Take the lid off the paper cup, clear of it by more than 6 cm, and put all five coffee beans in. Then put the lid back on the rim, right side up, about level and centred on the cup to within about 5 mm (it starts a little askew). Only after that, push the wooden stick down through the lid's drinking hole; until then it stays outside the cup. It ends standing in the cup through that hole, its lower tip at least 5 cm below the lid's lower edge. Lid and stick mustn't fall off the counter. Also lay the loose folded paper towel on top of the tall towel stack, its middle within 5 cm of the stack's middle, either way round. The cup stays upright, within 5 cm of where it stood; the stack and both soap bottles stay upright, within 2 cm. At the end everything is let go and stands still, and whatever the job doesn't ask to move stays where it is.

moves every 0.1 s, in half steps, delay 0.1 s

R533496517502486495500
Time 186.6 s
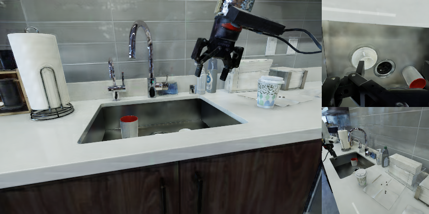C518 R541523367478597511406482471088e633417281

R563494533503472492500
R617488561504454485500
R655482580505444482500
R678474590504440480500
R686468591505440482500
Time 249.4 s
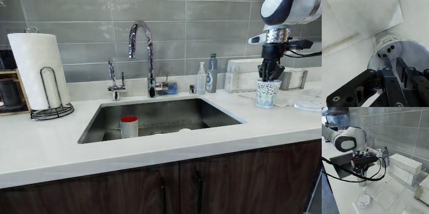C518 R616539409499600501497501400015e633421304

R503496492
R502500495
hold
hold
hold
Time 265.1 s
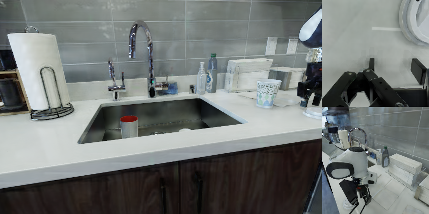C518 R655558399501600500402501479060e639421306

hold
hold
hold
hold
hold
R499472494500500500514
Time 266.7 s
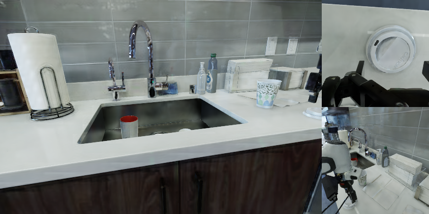C518 R646550379499600500403499478088e645418282

R505500487
R506502490
R506502490
R503502492
R502500495
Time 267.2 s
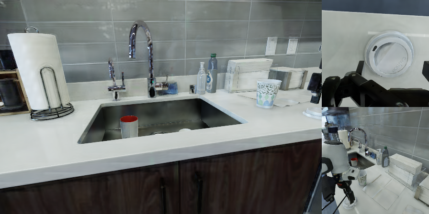C518 R647550378501600500402501478088e645418280

hold
hold
hold
hold
hold
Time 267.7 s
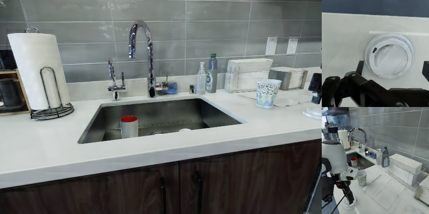C518 R647550377501600502402501479088e645418280

hold
R498530505
R495558509
R497562508
R496558506
R497540508
R495524509
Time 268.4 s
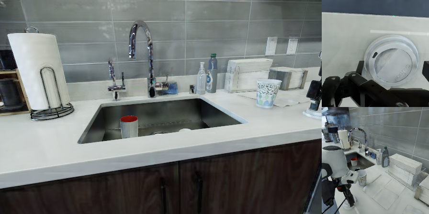C518 R647557377503600502402503478088e644418284

R493514508
R493508508
R493506508497502504472
R495504509497500504472
R498504510499500503474
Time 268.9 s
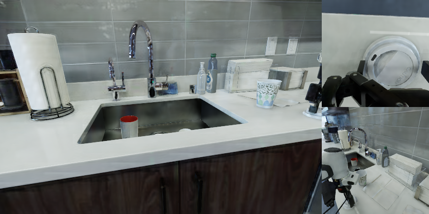C518 R646558378502600502402502480076e644418286

R502502508498498501484
R502502504498498501487
R502502504498498501487
R503502501498498501488
hold
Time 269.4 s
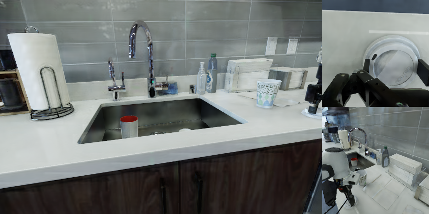C518 R646558379501600502402501479073e644418287

hold
R501502497
R500502496
R500502496
R500502496
R500502496
R500502496
R499470498
R497438499
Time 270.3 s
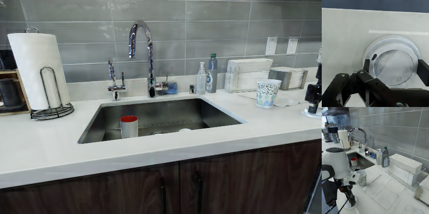C518 R647557379501600500402501479073e644418286

R483388520500500504490
R468342543503500510490
R450318562506500513490
R439314575507500514490
R428348580503498510490
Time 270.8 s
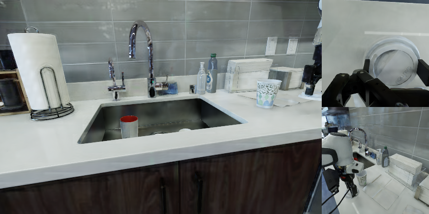C518 R640533388494600499402494479073e644418283

R424382585499498503490
R408430599490496494490
R397468613483496484490
R397498618480496478490
R405514618480496477490
